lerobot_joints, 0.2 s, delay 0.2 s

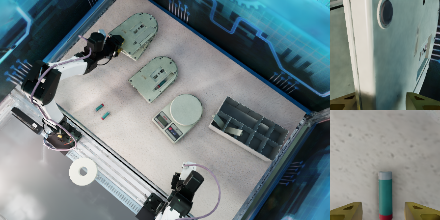R joints 2 45 23 -47 -9 -19, 171 -273 48, 36 17 -92, 40 -92 -1, 30. L joints 7 105 51 21 11 -83, 479 328 83, 84 -9 -54, 54 -6 84, 31. Camera 138 -195 1281, 17 13 -98, 62 -79 0
{"right_j1.pos": 1.9, "right_j2.pos": 44.7, "right_j3.pos": 23.5, "right_j4.pos": -46.9, "right_j5.pos": -8.8, "right_j6.pos": -19.2, "right_grip.pos": 32, "left_j1.pos": 6.8, "left_j2.pos": 104.6, "left_j3.pos": 50.5, "left_j4.pos": 20.6, "left_j5.pos": 11.1, "left_j6.pos": -83.1, "left_grip.pos": 34}

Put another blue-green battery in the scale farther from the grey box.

{"right_j1.pos": 4.5, "right_j2.pos": 51.1, "right_j3.pos": 20.4, "right_j4.pos": -36.0, "right_j5.pos": -7.3, "right_j6.pos": -16.7, "right_grip.pos": 31, "left_j1.pos": 7.6, "left_j2.pos": 102.8, "left_j3.pos": 48.8, "left_j4.pos": 30.0, "left_j5.pos": 13.4, "left_j6.pos": -84.6, "left_grip.pos": 32}
